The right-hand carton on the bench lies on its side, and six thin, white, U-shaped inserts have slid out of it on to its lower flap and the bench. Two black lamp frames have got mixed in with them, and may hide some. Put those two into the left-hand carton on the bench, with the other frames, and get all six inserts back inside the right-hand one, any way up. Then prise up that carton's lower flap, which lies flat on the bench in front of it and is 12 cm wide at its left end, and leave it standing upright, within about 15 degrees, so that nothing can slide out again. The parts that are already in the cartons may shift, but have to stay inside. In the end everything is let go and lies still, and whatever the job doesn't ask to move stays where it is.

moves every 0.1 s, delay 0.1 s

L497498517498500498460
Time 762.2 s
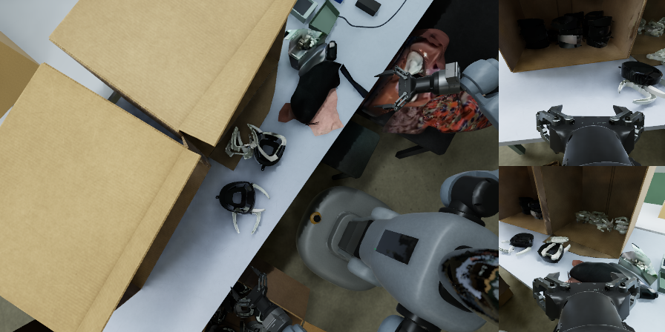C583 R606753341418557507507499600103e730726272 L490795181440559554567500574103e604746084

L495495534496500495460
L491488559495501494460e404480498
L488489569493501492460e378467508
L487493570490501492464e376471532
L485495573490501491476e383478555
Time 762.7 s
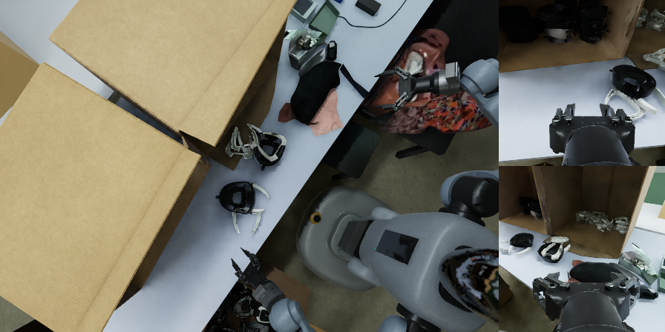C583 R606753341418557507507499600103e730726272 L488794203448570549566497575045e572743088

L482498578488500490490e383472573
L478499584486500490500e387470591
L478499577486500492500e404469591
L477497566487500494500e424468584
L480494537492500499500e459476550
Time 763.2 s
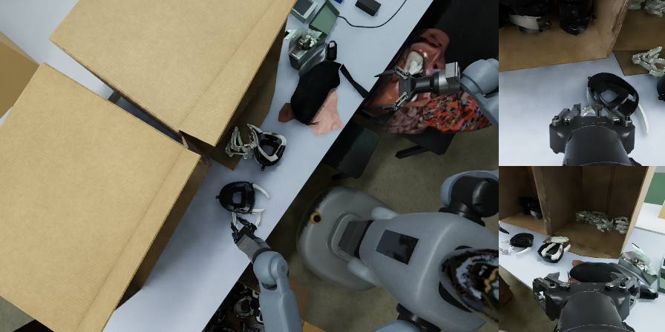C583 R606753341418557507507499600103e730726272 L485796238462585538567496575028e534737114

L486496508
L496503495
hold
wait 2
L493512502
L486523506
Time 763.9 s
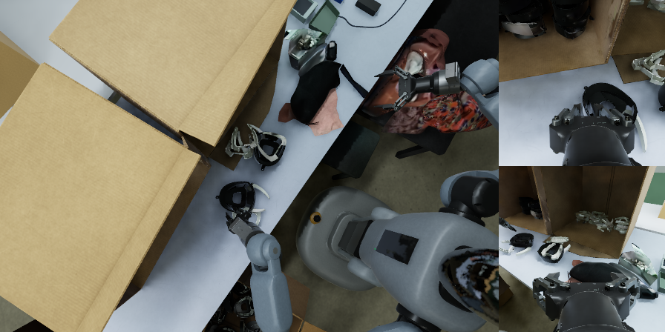C583 R606753341418557507507499600103e730726272 L481795241460584536566499575028e525732125

L488530508
L490527509e492494512
L493520507e491486510
L491511505
L495505504500500500471
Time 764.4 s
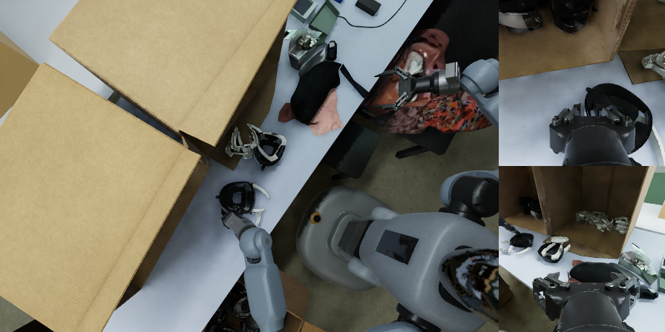C583 R606753341418557507507499600103e730726272 L475807244461585536566499575028e523732129

L500502502500500499471
L501500502500500500481
L501500501500500500488
L501500501500500500488
L501500501500500500488
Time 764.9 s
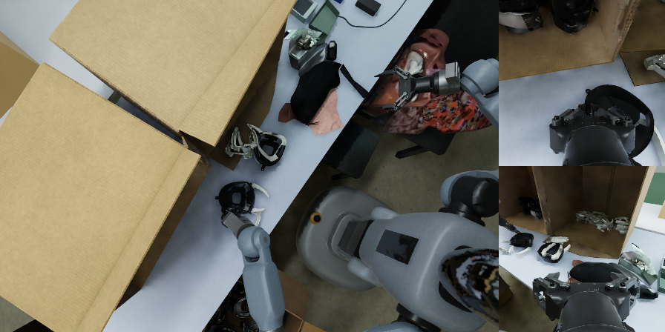C583 R606753341418557507507499600103e730726272 L475807245461585536566499575012e523731130

L501489501
L501478501
L500469502e492473498
L498467501e492468497
L497479500
L498492501
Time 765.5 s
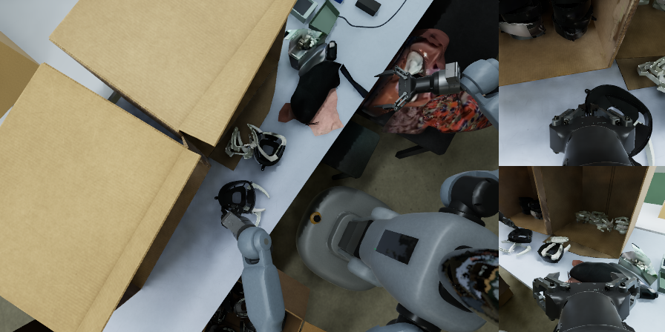C583 R606753341418557507507499600103e730726272 L475796245461585536566499575011e520723130

hold
hold
hold
R484503494500500498460 L483497494501494502490
R469507488501500496460 L465496489502488504490
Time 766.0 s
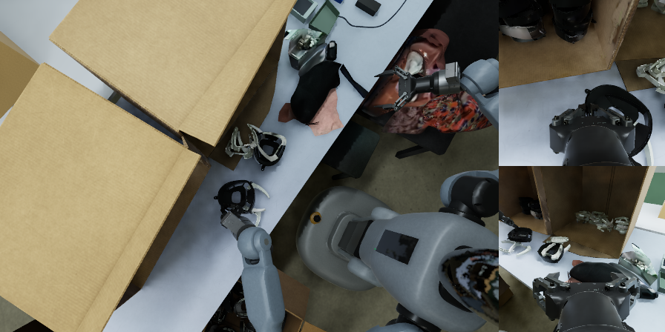C583 R605754341419558508509499600095e729725277 L473796245459584535564499577011e520723131

R448509477502498495460e491485540 L445498482502480507490
R438512474502498494460e484473556 L434500479502476509490e495502514
R436519468501496492469 L431503478503475509490e495506520
R438521469501497491481 L428503476503474509490
R439523471502498491494e447459577 L429508475503474509490
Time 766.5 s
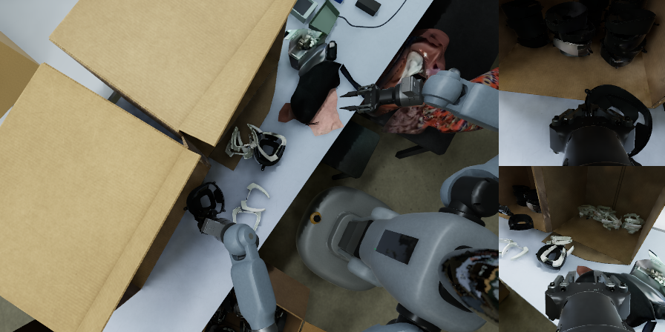C583 R578759332424565509508496600035e719716298 L445795236438576520533502595011e519725136

R439525470502497491500 L429512475502474509490
R439525471501497492500 L436513480501478506490
R439525476502498492500 L442512487501483505490e500517547
R438524478502499493500 L453512498501490503490e502514543
R439525478502499493500 L466518505500495500490
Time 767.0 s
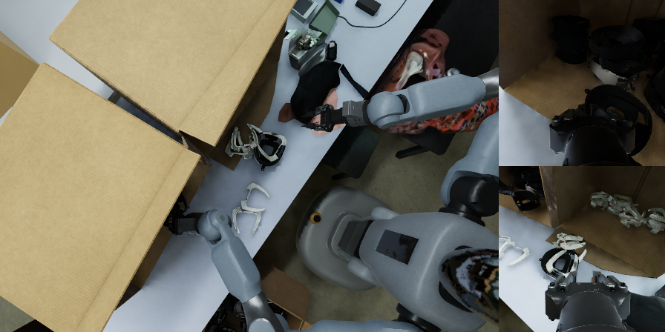C583 R546770319434575509504492600032e683701331 L414800230426567499498500600011e517731155

R441530479502499492500 L481517502
R440530480502500492500 L491514497
R441531481502500493500 L497509495500499500517
R440530482502500493500e408485485 L500506499500500500517
R453526487502500494500e426483481 L500501501500500500514
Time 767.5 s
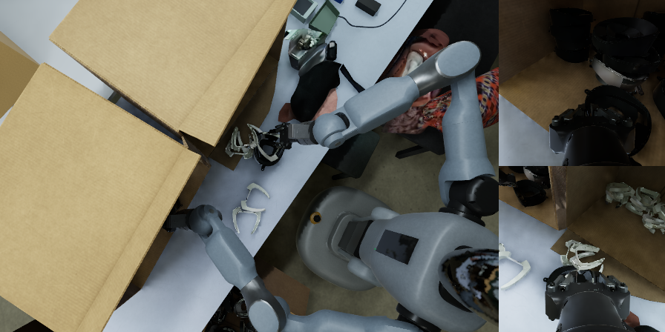C583 R515785306444582509501489599032e637694338 L407806231426567496495500600017e518734166

R461515495503500496500 L500501500500500500505
R479506501
R493503501
R502504501
R502504500
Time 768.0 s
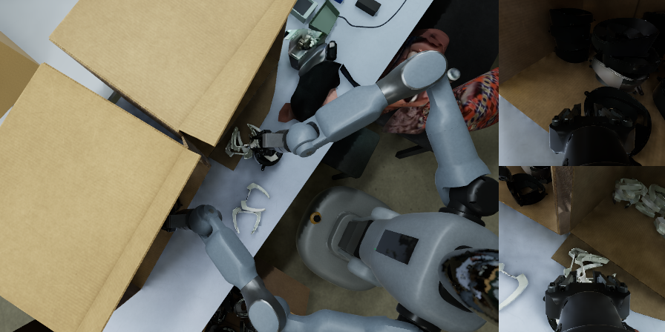C583 R502790303448585511500487599032e616691333 L407806231426567496495500600027e519734166

R502504500
R501502500
hold
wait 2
L508490501
L516480501
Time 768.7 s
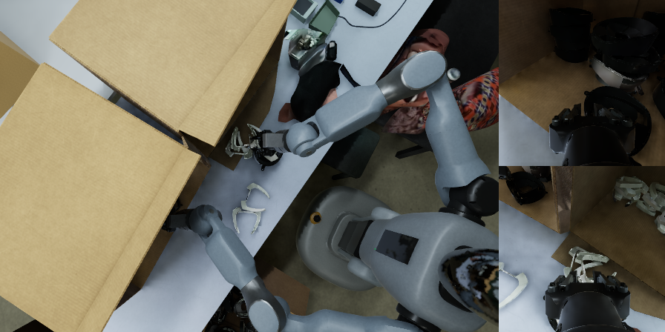C583 R503790303449585511500487599032e615691333 L407806231426567496495500600027e518734164

R496509500497498496500 L524467502
R493517500493495492500e481486489 L529457502
R488522505493496492500e473484485 L540458494
R483519511496497493500 L549463485
R483516508498498497500 L554471479e509503451
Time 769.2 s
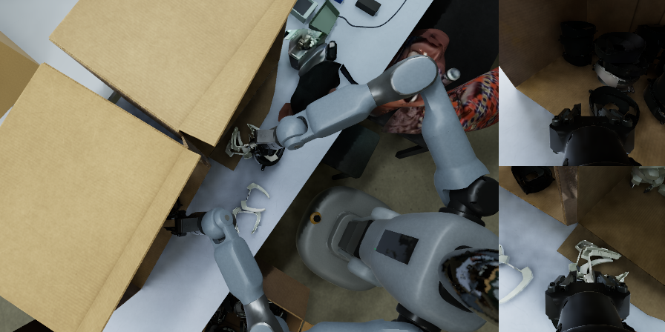C583 R501799301458591499493498600032e609688329 L422791226426567495494501600027e518730150

R487517506 L556475481e512504456
R494516503e483492488 L546483485
R494512500e482487486 L535486489
R494501504502500500468 L519493495
R494495504501500501468 L507497499
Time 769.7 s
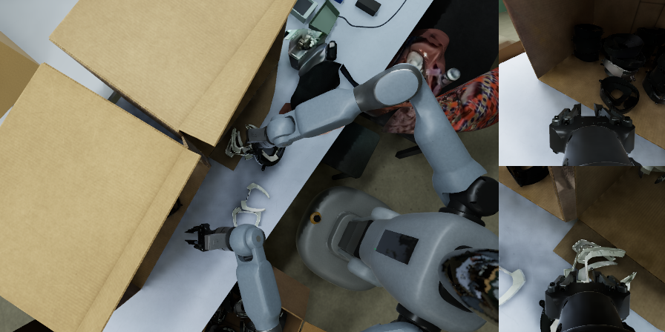C583 R497808302460592497492500600027e600688324 L443782217426567496495500600027e521730133

R496494503501500501479
R496494502 L499499498
R496494502 L499499498
R496494502 L499499498
R498496501 L499499498
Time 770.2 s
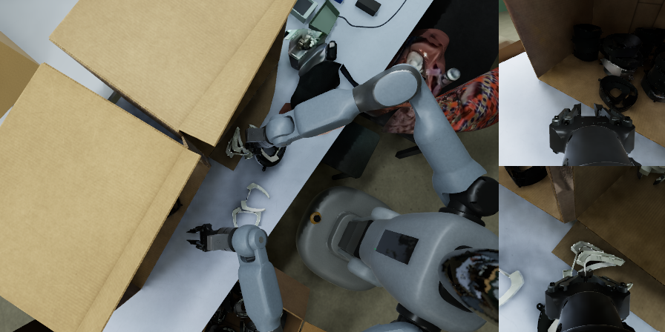C583 R496807303460592498492499600002e600686323 L444781217426567497496500600027e522730132

R499484501
R499472500
R497464501
R499464499e504466491 Le497489499
R500478499e500473491 Le497489499
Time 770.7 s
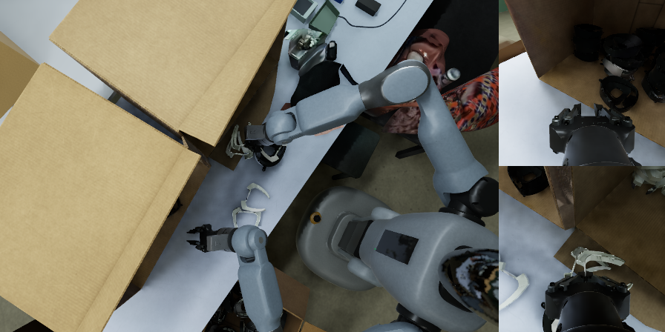C583 R496797303460592498492499600002e602682323 L444781217426567497495500600027e522730132

R499491500 L498498500
R502502500 L500500501
R501501498 L501502501
hold
hold
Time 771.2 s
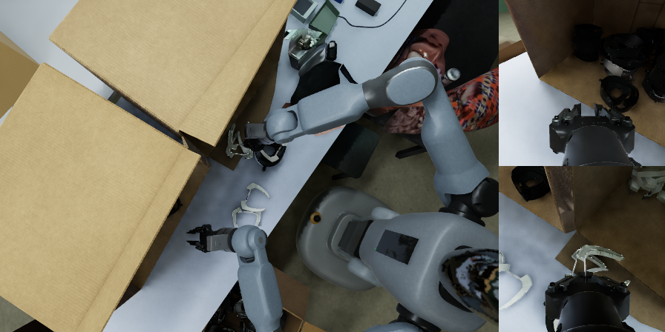C583 R496793303460592498492498600002e602676321 L444781217426567497495500600027e521728132

hold
hold
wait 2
R492503515499500503499
R485506531499501506499
R478513554500502508499
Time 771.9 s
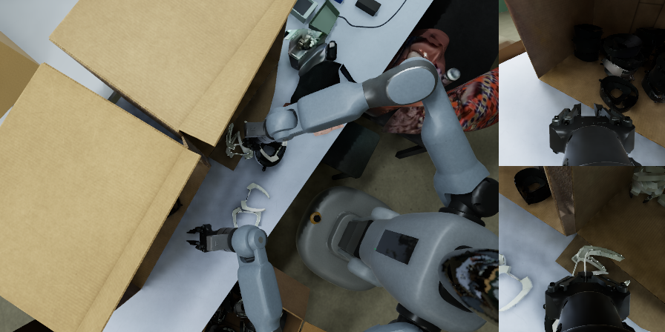C583 R492792308455589497492499600002e601678322 L444781217426567497495500600027e521728132

R474518561499502509499e493521502
R471521569499503510499e489528501
R471523570500502510499
R472526568500503509499
R472528568500503509499
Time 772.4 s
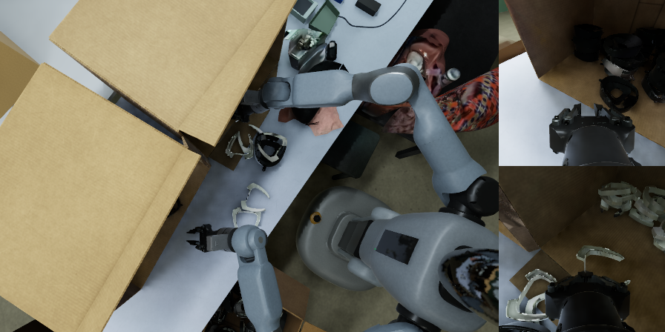C583 R479800335441581495493500600002e598691323 L444781217426567497495500600027e521728132

R478528555500502508499
R485528546501503506499
R493523525501502503499
R498519511
R500511503500501500531
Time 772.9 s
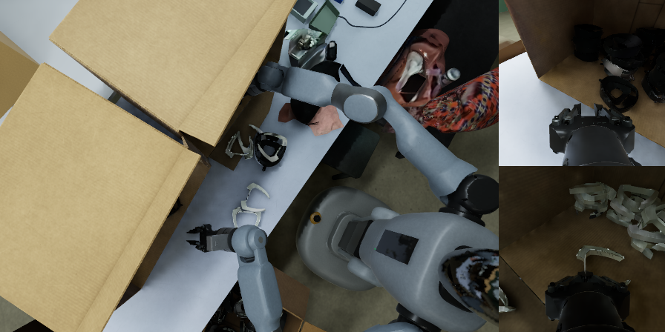C583 R470812354433574496495500600002e591713318 L444781217426567497495500600027e521728132

R501508501500500499531
R501504500500500499524
R503505501500500499507
R503505501
R503505501
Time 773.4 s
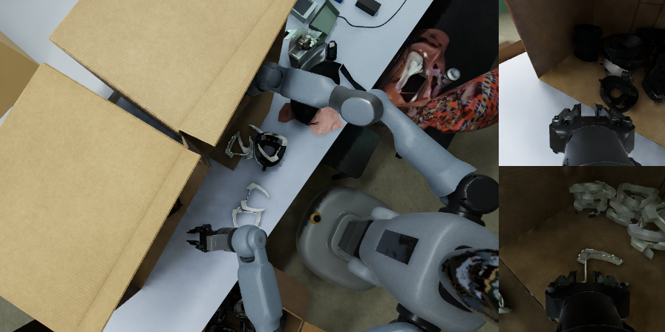C583 R470813354433574496495500600031e590715316 L444781217426567497495500600027e521728132

R502504500
R501502499
hold
hold
hold
R508490500
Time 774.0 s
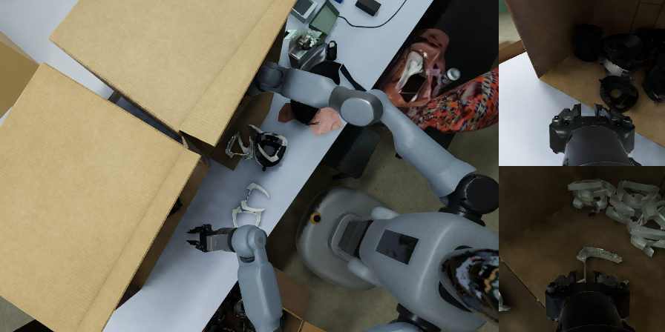C583 R471814355433574496495500600031e591714317 L444781217426567497495500600027e521728132

R515480500
R518462496500501501500
R518455488500501500500
R518466460499503496500
R516478439499506493500
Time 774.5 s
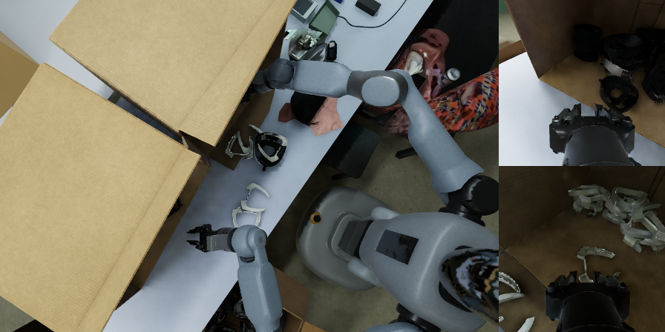C583 R480803353435576500499499600031e600699325 L444781217426567497495500600027e521728132

R515487422497505491500
R516488426497505491500
R515489431499506492500e500482496
R515491429499506492500
R515494429498506492500
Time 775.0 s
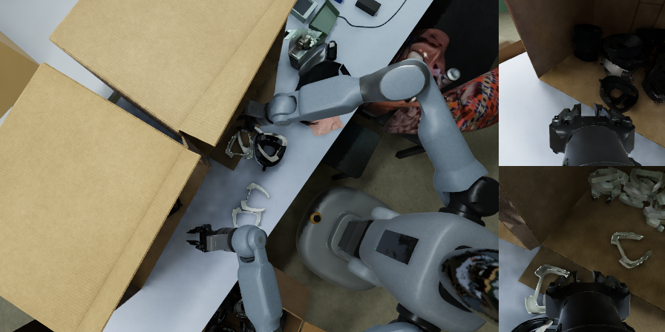C583 R489799321449586506513501599031e603685325 L444781217426567497495500600027e521728132

R515495433499505492500
R511496447500504494500
R507497460500503496500
R502496482
R498494494
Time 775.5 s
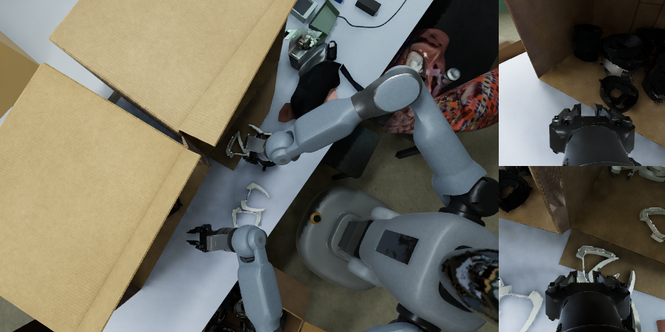C583 R496800295461592508522500598031e596682319 L444781217426567497495500600027e521728132

R497494502
R497494502
R498496501
R499498501
hold
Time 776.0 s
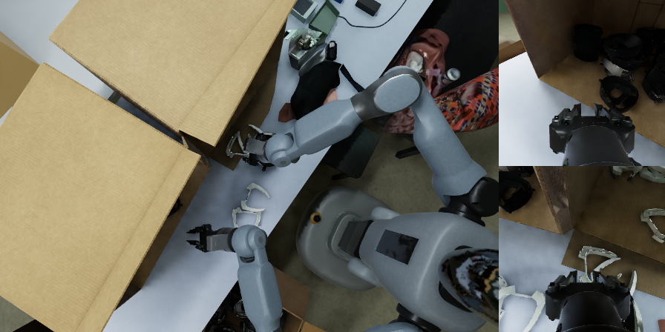C583 R496799294460591509522500598031e595682319 L444781217426567497495500600027e521728132

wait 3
R494512501
R488524502
R490533502
R493533503
R494525503
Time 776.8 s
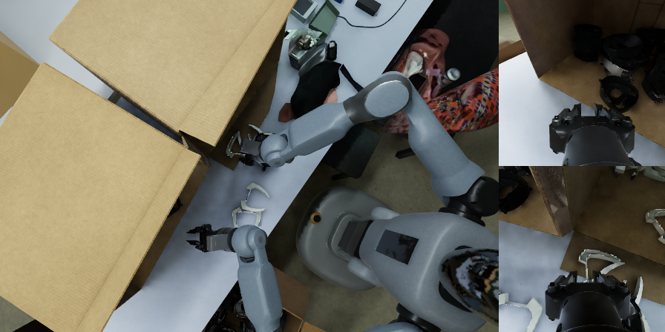C583 R491805295459591509522500598031e592686317 L444781217426567497495500600027e521728132

R496521502
R499513500499500499468
R502509499499500499468
R503506499500500499479
R503506499
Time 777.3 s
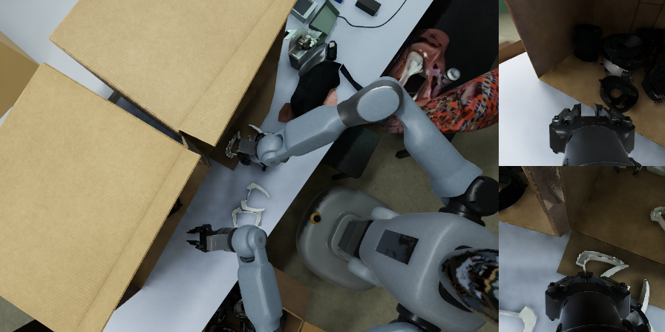C583 R489810296459591509522501597002e589690316 L444781217426567497495500600027e521728132

R503506499
R503506499
R503505499
R503495499
R503486499
R502472499
R497461501
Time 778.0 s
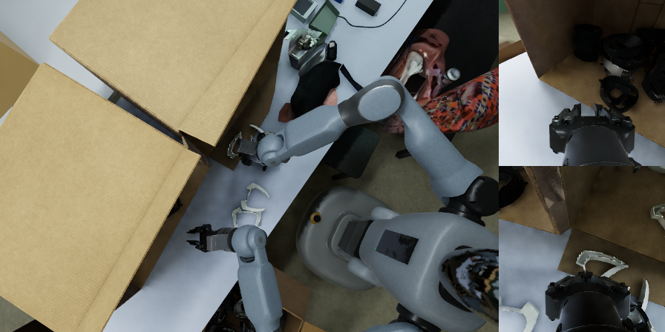C583 R490807296461592508522500597001e590688316 L444781217426567497495500600027e521728132

R497463501
R498469500
R499482500
R498491500
R500497501
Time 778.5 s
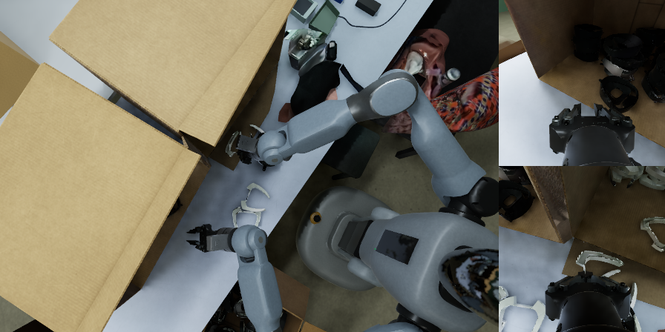C583 R490796296460591508522501597001e593681317 L444781217426567497495500600027e521728132

R499497501
R499497501
R499498501
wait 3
R487501510502498502499
R474502519504496505499
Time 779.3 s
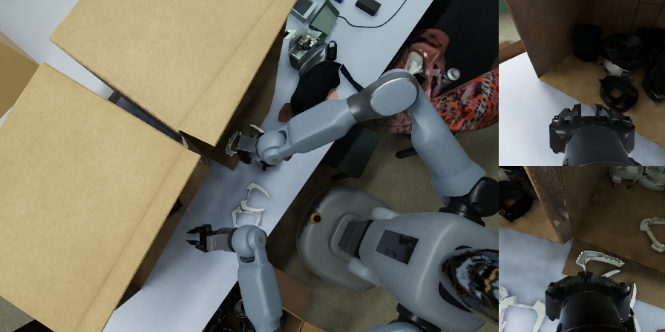C583 R489795296460591509521500598001e592682316 L444781217426567497495500600027e521728132

R459508530505494507499
R452515536506493508499
R448517543507493509499
R448519543507493510499
R449522543507494509499
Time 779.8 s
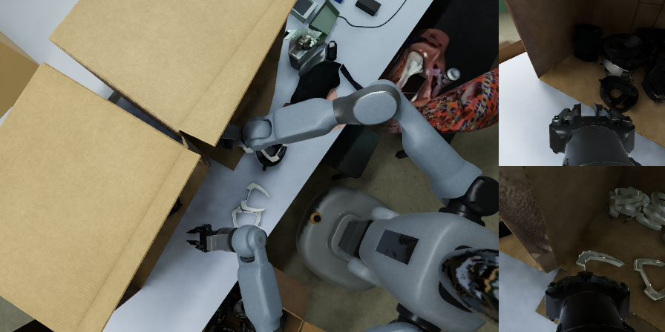C583 R465797312445583512508491599001e585690311 L444781217426567497495500600027e521728132

R451524542508494509499
R465526531506496507499
R481530522503499503499
R493526510
R499521504
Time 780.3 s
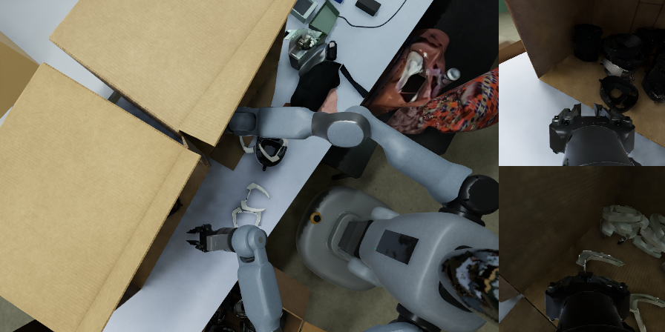C583 R447807326435575514502483599001e576709301 L444781217426567497495500600027e521728132

R502514501500500500531
R502511498500499500531
R502508498500499500525
R503507498500500499508
R503508497
